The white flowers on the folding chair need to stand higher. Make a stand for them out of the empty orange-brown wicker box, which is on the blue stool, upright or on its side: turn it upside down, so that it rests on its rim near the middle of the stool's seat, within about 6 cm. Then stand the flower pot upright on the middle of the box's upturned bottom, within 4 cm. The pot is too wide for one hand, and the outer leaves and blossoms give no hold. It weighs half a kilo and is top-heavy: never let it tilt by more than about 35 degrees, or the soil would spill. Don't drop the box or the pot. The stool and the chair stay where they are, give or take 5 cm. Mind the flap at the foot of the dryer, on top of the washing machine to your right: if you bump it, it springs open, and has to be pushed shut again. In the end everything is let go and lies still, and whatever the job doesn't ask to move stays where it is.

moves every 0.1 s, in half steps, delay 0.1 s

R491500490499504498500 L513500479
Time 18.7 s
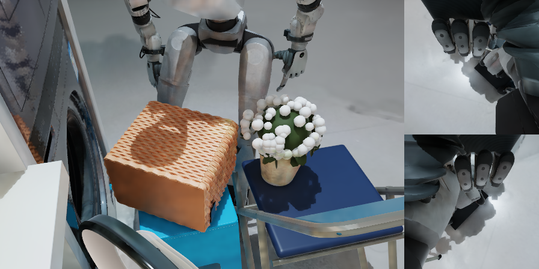C544 R476679495584553514547417530090e454599489 L557656482430557543540581457089e560579459

R481500479497508497500 L526500461500498500500
R468498456494514494500 L544494419498494501500
R454496439494520494500 L561490393498492501500
R453494429493524490500 L566486373496492501500
R457492427492526488500 L563482370496490501500
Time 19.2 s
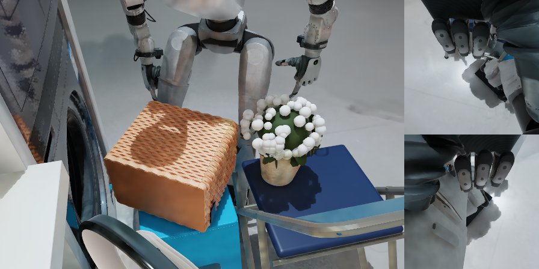C544 R471678488587549506545416529090e452598489 L566654469430556544540582458089e565577454

R461490428490528486500 L556480362496490501500
R463488426490528486500 L549478359497490503500
R463488426489526485500 L540474358497490503500
R462488424489526485500 L534472358495490504500
R463488426487528485500 L517472357496488507500
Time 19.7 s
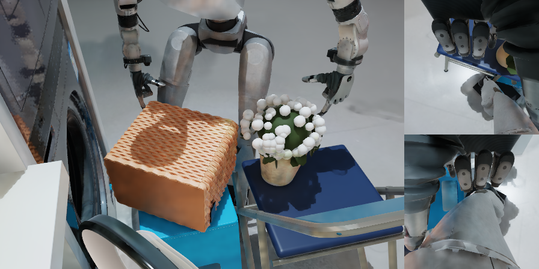C544 R464676474592538487540412525090e448597489 L578649441428556541541582461089e571573441

R464486425486528483500 L505472354495488510500
R464486423486528483500 L489474355496486514500
R461484422486528481500 L473478358495486516500
R471488446490518488500 L480484406495490512500
R481494472494510495500 L492490452497494505500
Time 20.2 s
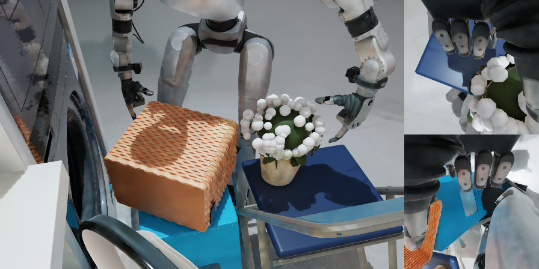C544 R458673459591523466532409525090e446599486 L577644412420549535537586463089e572574429

R488496487 L498494480
R490498488 L496496480
R493498490 L496496480494500502500
R490498488 L496496480494500502500
R493498492 L497496484494500502500
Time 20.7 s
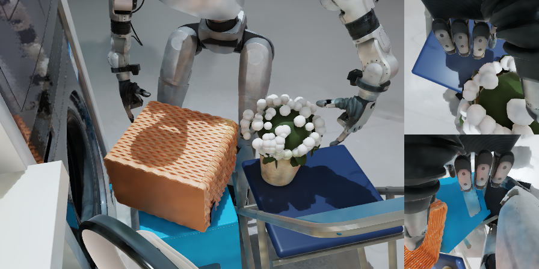C544 R457673458591522464532408525090e446599486 L577644410419548534537586465089e572574427

R496498493 L499498490
R497498497 L498498494
hold
hold
hold
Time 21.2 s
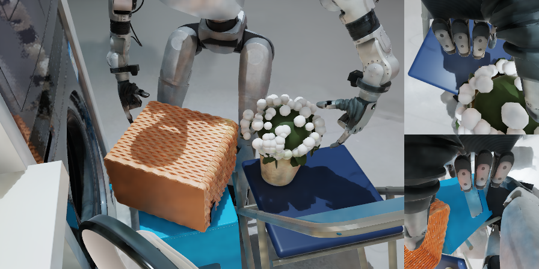C544 R456673457591521463532409526090e446599485 L576643408419548532536586463089e572574427

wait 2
R490496476496508493500 L476498457500496506500
R481490451490518486500 L453498416498492515500
R475488439488524483500 L433502399498488521500
R474490441488526481500 L429506411503486522500
R478490442490524480500 L427512426506486521500
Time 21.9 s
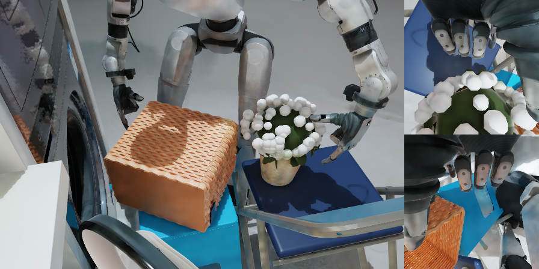C544 R453671448588512454527408529090e445601483 L567643393413541528529588462089e570578421

R480490441490524480500 L423516432506488521500
R482490441490522480500 L416522444508486520500
R482490434487522479500 L412526452510486520500
R482492434487520479500 L405532462515486521500
R484492434489520478500 L400534466517488520500
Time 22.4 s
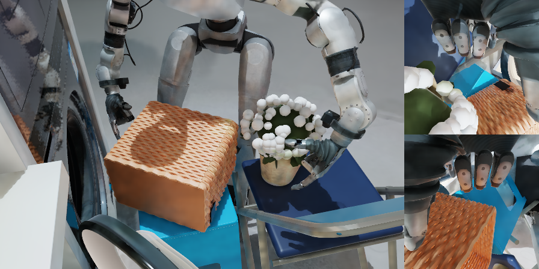C544 R449668434580494441518408534090e444605477 L547647378404523519516593468089e563587412

R483490432490516480500 L401538478522488518500
R485490431490512480500 L399538483524488516500
R488490435493508483500 L409534490522492512500
R489490443495504485500 L421530495519494509500
R494490454496500489500 L439522498516496504500
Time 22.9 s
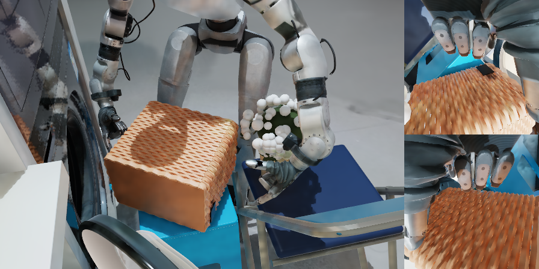C544 R445666420573479435508408539090e443609468 L525654373401506510504598483089e551596405

R491492463496500493500 L448516499511498503500
R493494471 L462510499507500502500
R495496478497498497500 L468506497
R498496486 L480502496
R500498492 L484498496
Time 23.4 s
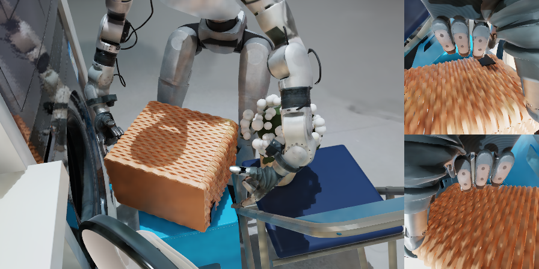C544 R444665414572474435504409541090e442610463 L518658373400503506503600491089e545599403

R500498494 L486496496
R500498494 L486496496
R500496492 L486496496
R500496492 L486496496
R500496494 L489496497
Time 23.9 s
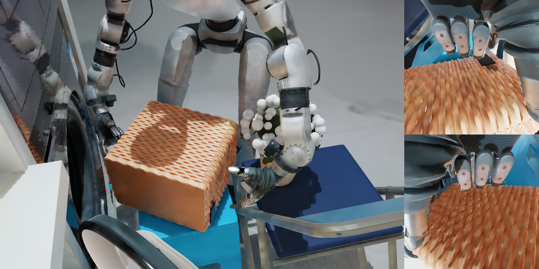C544 R444665413572474435503409540090e442610462 L517658373400503507503600491089e545599403

R501498496 L491496497
R501498496 L495498497
hold
hold
hold
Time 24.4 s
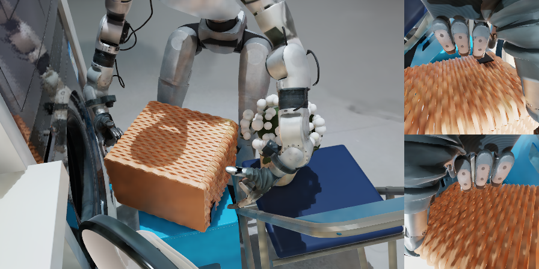C544 R444665413572473436503409541090e442610462 L516658373400503508502600490089e545599403

hold
R511494482 L483500507502500501500
R522488464 L468500512
R531482451 L455500516
R532478446499498498500 L450498513
R536482460498496494500 L452492513500500506500
R540486473495496491500 L455486512501500510500
